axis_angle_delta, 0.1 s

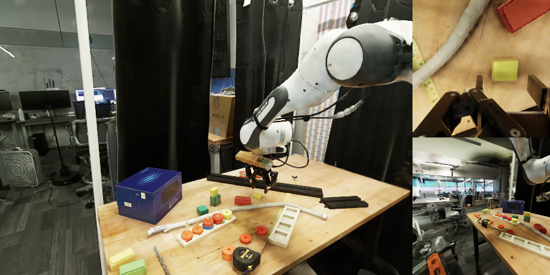R 587 -268 40, 3 -1 -100, 100 3 3, 53. Camera 134 472 482, 70 -67 -25, -70 -72 -2

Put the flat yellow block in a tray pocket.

position: 0.5 0.5 -0.3; rotation: 0.38 0.91 -0.19 1.7; gripper: 5.2
